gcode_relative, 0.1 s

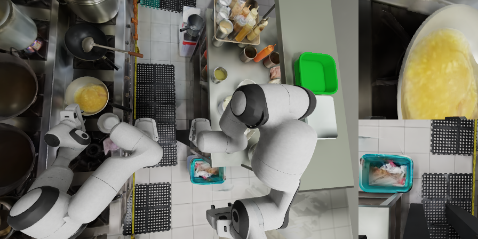R -328 -207 395, 1 1 -100, -2 100 1, 78. L 166 611 111, 52 2 -85, 85 -2 52, 45. Camera 54 105 1045, 9 -15 -98, -1 -99 15

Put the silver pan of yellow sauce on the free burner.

T1 G91 G1 X0.0 Y0.0 Z0.0 A0.0 B0.0 C0.0 S78.0
T2 G91 G1 X-3.9 Y0.8 Z-0.5 A-0.1 B-0.1 C0.0 S44.6
